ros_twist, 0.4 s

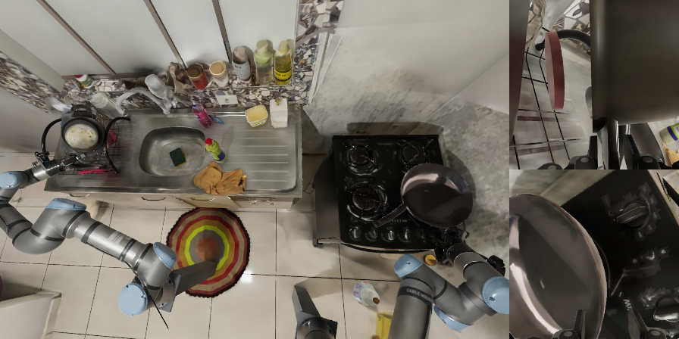R 508 -710 157, 52 -4 -85, -84 18 -52, 40. L 517 976 49, 71 -64 -29, -24 -61 75, 25. Camera 349 -131 1118, 26 16 -95, 24 -97 -10

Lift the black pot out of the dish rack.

right_twist: {linear: {x: 0.000, y: 0.000, z: 0.000}, angular: {x: 0.00, y: 0.00, z: 0.00}}
right_gripper: {position: 0.040}
left_twist: {linear: {x: 0.000, y: 0.000, z: -0.002}, angular: {x: 0.00, y: 0.00, z: 0.00}}
left_gripper: {position: 0.026}
